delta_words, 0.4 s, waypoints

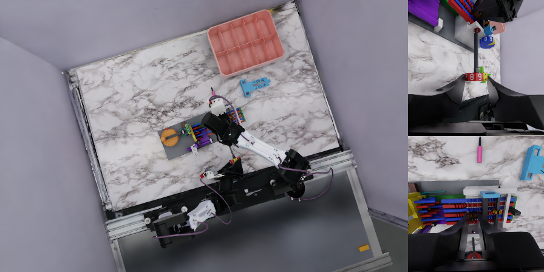R 72 1367 133, -13 87 48, 93 -7 36, 21. L 129 1371 -44, 7 31 95, 54 -81 23, 50. Camera 1462, 0 100 5, 100 0 0

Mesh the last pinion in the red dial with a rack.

R up 1 tipaway 1 ccw 1 close 21 L left 2 up 1 away 5 tipaway 0 close 41
